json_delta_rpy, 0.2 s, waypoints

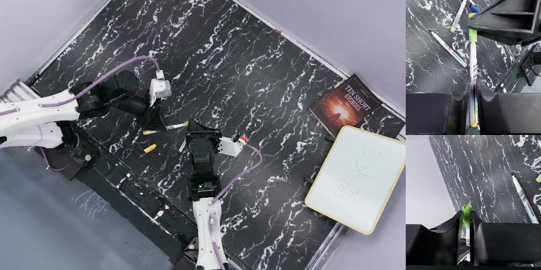R 294 10 140, 68 49 -55, -34 -45 -83, 12. L 233 77 145, 37 -76 -53, -51 -64 57, 9. Camera 159 -132 1101, 13 11 -99, 64 -77 0

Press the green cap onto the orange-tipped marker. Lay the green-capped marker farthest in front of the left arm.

{"right": {"position": {"x": -9.3, "y": 5.2, "z": -0.2}, "rotation": {"roll": 0.0, "pitch": 0.0, "yaw": -0.6}, "grip": 0.00}, "left": {"position": {"x": 0.8, "y": 0.4, "z": 0.0}, "rotation": {"roll": -0.1, "pitch": -0.4, "yaw": -0.4}, "grip": 0.00}}
